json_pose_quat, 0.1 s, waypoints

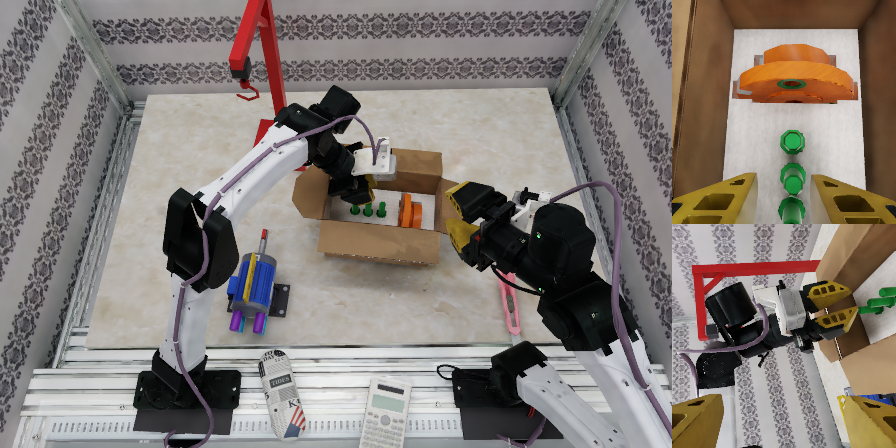R 210 -167 323, 75 59 -29, -25 -16 -96, 60. L 346 -51 173, -4 -59 -81, -99 12 -3, 24. Camera -169 3 956, 49 2 -87, 0 -100 -2
{"right": {"position": [0.210, -0.167, 0.323], "rotation": [0.537, -0.719, 0.361, -0.255], "gripper": 0.060}, "left": {"position": [0.346, -0.051, 0.173], "rotation": [0.220, 0.628, -0.714, 0.216], "gripper": 0.024}}

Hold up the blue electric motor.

{"right": {"position": [0.210, -0.167, 0.322], "rotation": [0.537, -0.718, 0.363, -0.255]}, "left": {"position": [0.335, -0.027, 0.208], "rotation": [0.215, 0.675, -0.679, 0.192]}}
